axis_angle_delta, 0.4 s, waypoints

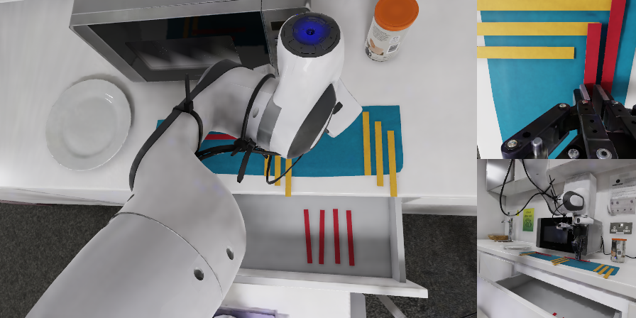R 520 -200 24, 0 0 -100, 100 1 0, 11. Camera 293 -198 714, 20 21 -96, 5 -98 -20

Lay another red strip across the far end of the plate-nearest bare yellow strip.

position: -0.1 0.1 0.0; rotation: 0.64 0.76 -0.10 0.1; gripper: 0.3
